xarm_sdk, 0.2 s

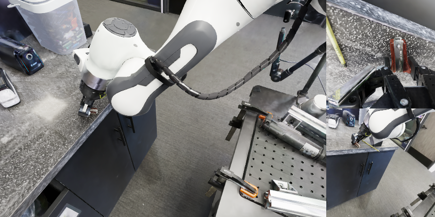R 823 161 24, 45 22 -87, -44 90 0, 29. Camera 400 382 535, 30 -54 -79, -87 -49 0
arm.set_servo_cartesian([822.9, 161.3, 24.0, -179.9, 29.8, -153.8])
arm.set_gripper_position(297)

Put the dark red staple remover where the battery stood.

arm.set_servo_cartesian([823.7, 184.6, 48.2, -179.9, 29.8, -154.7])
arm.set_gripper_position(4)
